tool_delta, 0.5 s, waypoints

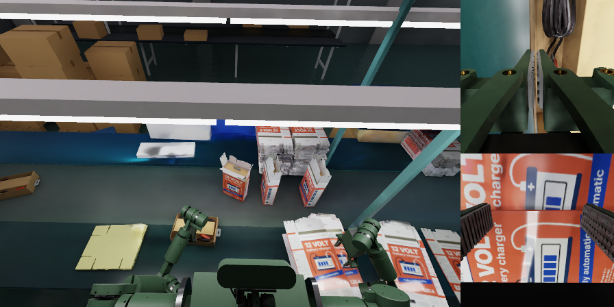R 565 1096 355, 6 100 1, 11 0 -99, 84. L -191 1218 473, -1 100 0, 10 0 99, 2. Camera 1292, 1 72 69, 100 -1 0

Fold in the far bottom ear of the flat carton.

R471496463501500500501 L385468500502499505498
